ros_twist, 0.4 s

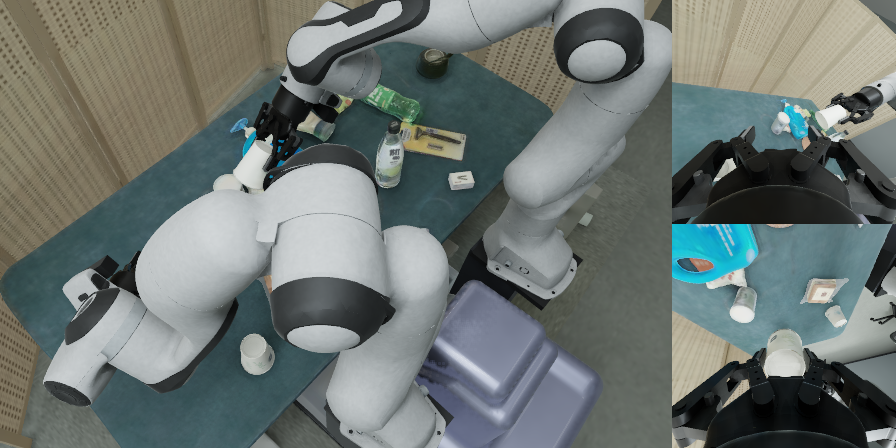R 462 104 268, 6 66 -75, -95 27 16, 57. L 460 380 244, 56 -74 -37, -47 -65 59, 85. Camera -111 491 1121, 35 -38 -86, -72 -70 1

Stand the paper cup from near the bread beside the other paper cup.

right_twist: {linear: {x: 0.007, y: -0.005, z: 0.027}, angular: {x: 0.46, y: -0.24, z: -0.06}}
right_gripper: {position: 0.058}
left_twist: {linear: {x: -0.023, y: -0.099, z: 0.036}, angular: {x: -0.42, y: 0.25, z: 0.10}}
left_gripper: {position: 0.085}
